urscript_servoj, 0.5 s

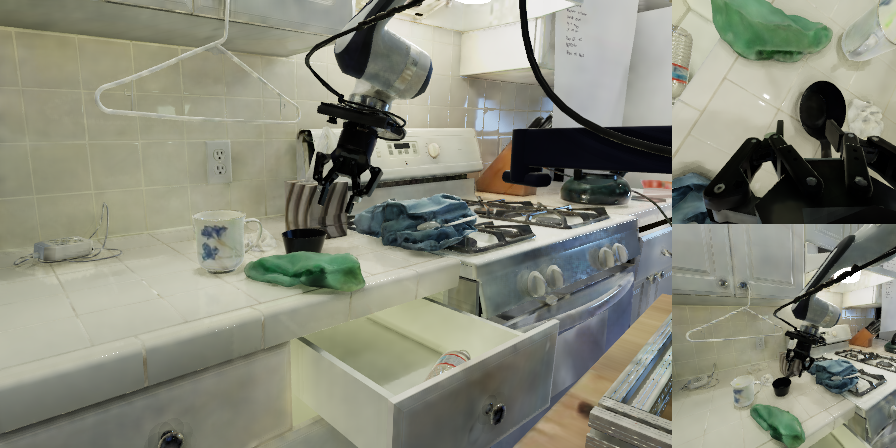R joints -14 25 14 -115 26 139 43, 614 63 102, 4 40 -92, 89 40 22, 56. Camera -28 669 249, 71 -67 -20, -69 -73 0
servoj([-0.2512, 0.4299, 0.2506, -2.0005, 0.4583, 2.4203, 0.7510])
rq_move(92)

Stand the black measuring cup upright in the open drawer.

servoj([-0.2161, 0.5193, 0.2570, -1.9838, 0.4694, 2.5041, 0.7492])
rq_move(93)
